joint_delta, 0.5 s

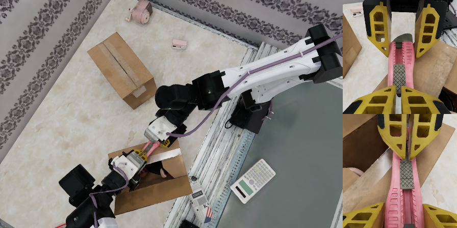R joints 39 78 51 -15 -28 -25, 242 -7 176, 22 77 -60, 97 -25 4, 34. L joints -17 95 72 -54 60 76, 259 57 189, -19 -85 -50, -98 22 0, 3. Camera 171 6 767, 11 -17 -98, -89 -46 -2

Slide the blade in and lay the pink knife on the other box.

R501500484561473495466 L419515455608453379499
